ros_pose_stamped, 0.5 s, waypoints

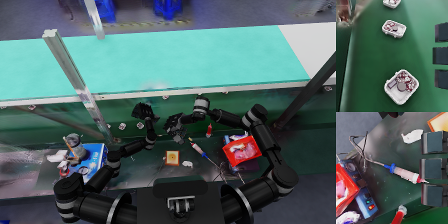R 373 -79 253, -45 -65 -62, -80 -1 60, 40, tips -112 -64 131, -108 -110 133, -84 -129 133, -60 -147 125. L 637 176 53, -30 45 -84, 74 66 9, 74, tips -112 55 138, -129 138 137, -105 159 137, -80 177 130. Camera -154 39 1380, 55 -3 -84, -8 -100 -1
right_pose: {position: {x: 0.3727, y: -0.0791, z: 0.2528}, orientation: {x: 0.711, y: -0.550, z: 0.024, w: 0.437}}
right_gripper: {position: 0.0404}
right_thumb: {thumb_x: -0.1116, thumb_y: -0.0643, thumb_z: 0.1314}
right_index: {index_x: -0.1076, index_y: -0.1104, index_z: 0.1328}
right_middle: {middle_x: -0.0837, middle_y: -0.1295, middle_z: 0.1330}
right_ring: {ring_x: -0.0599, ring_y: -0.1472, ring_z: 0.1252}
left_pose: {position: {x: 0.6369, y: 0.1760, z: 0.0532}, orientation: {x: -0.380, y: -0.881, z: -0.156, w: 0.236}}
left_gripper: {position: 0.0743}
left_thumb: {thumb_x: -0.1115, thumb_y: 0.0546, thumb_z: 0.1380}
left_index: {index_x: -0.1294, index_y: 0.1384, index_z: 0.1370}
left_middle: {middle_x: -0.1048, middle_y: 0.1586, middle_z: 0.1375}
left_ring: {ring_x: -0.0803, ring_y: 0.1774, ring_z: 0.1296}

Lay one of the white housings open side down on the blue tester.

right_pose: {position: {x: 0.3727, y: -0.0791, z: 0.2527}, orientation: {x: 0.711, y: -0.550, z: 0.024, w: 0.437}}
right_gripper: {position: 0.0395}
right_thumb: {thumb_x: -0.1117, thumb_y: -0.0637, thumb_z: 0.1319}
right_index: {index_x: -0.1077, index_y: -0.1106, index_z: 0.1329}
right_ring: {ring_x: -0.0599, ring_y: -0.1473, ring_z: 0.1252}
left_pose: {position: {x: 0.6294, y: 0.2115, z: 0.0251}, orientation: {x: -0.377, y: -0.882, z: -0.155, w: 0.236}}
left_gripper: {position: 0.0732}
left_thumb: {thumb_x: -0.1115, thumb_y: 0.0545, thumb_z: 0.1381}
left_index: {index_x: -0.1290, index_y: 0.1380, index_z: 0.1370}
left_middle: {middle_x: -0.1045, middle_y: 0.1582, middle_z: 0.1375}
